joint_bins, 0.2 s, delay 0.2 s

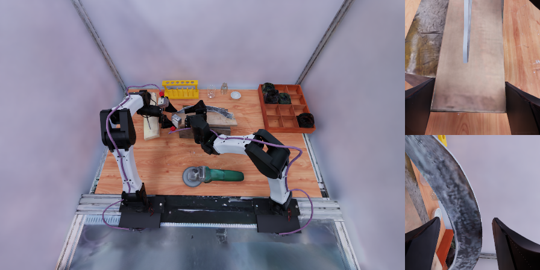R joints 54 117 71 39 39 -80, 424 48 205, 96 25 -9, 12 -7 99, 65. L joints 3 125 96 -63 73 94, 421 176 118, 4 -96 -29, -100 -3 -2, 81. Camera -116 13 857, 51 2 -86, 2 -100 -2

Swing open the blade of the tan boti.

123 112 125 118 126 156 186 128 128 128 128 128 128 117
